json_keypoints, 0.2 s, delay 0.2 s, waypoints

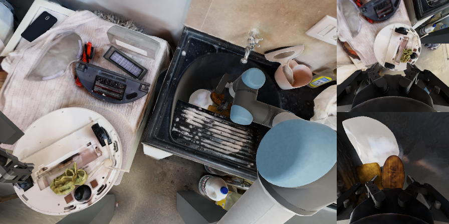R 584 -363 32, 0 0 -100, 85 -53 0, 85. L 333 305 435, -1 1 -100, -67 -74 0, 85. Camera 311 17 935, 23 -12 -97, -3 -99 12
{"right": {"points": [583.7, -363.6, 151.5, 539.5, -335.5, 31.5, 628.3, -391.4, 31.6]}, "left": {"points": [333.8, 304.4, 555.4, 297.8, 266.4, 435.3, 368.4, 344.1, 435.4]}}

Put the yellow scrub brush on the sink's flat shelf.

{"right": {"points": [584.1, -364.5, 147.9, 540.4, -336.3, 27.7, 629.2, -392.2, 28.0]}, "left": {"points": [333.8, 304.5, 555.2, 297.8, 266.5, 435.2, 368.4, 344.1, 435.3]}}
